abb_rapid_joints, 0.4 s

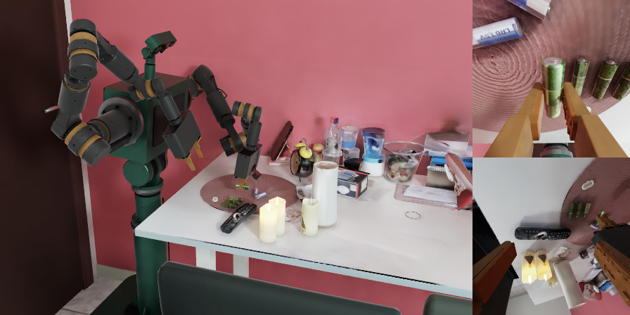R joints 58 64 135 135 93 -33 99, 275 -197 212, 29 28 -92, -4 96 29, 60. L joints -140 -119 148 -80 -42 126 -83, 360 14 52, -20 0 -98, -1 -100 0, 13. Camera 954 -1676 814, -32 88 -34, 94 34 0
T_ROB_R: MoveAbsJ [57.8,64.1,135.3,135.2,93.3,-33.4,99.3], vmax, fine, tool0;
T_ROB_R: g_MoveTo 60.5;
T_ROB_L: MoveAbsJ [-140.1,-118.9,147.6,-80.5,-42.4,125.6,-83.4], vmax, fine, tool0;
T_ROB_L: g_MoveTo 13.0;

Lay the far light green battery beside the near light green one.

T_ROB_R: MoveAbsJ [57.5,64.5,135.3,135.0,93.2,-33.0,99.5], vmax, fine, tool0;
T_ROB_R: g_MoveTo 60.2;
T_ROB_L: MoveAbsJ [-139.7,-118.3,149.2,-81.6,-44.9,125.4,-86.4], vmax, fine, tool0;
T_ROB_L: g_MoveTo 0.0;
